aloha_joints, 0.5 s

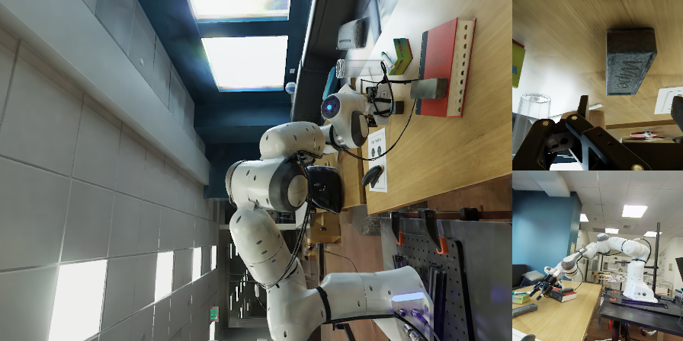R joints -39 71 48 -115 -14 178 -75, 618 238 75, 25 66 -71, -93 36 1, 82. Camera 208 -823 499, 16 99 5, 0 5 -100
[-0.679, 1.233, 0.843, -2.011, -0.240, 3.112, -1.309, 0.93]

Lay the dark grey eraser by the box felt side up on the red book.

[-0.671, 1.263, 0.834, -1.992, -0.252, 3.112, -1.336, 0.93]
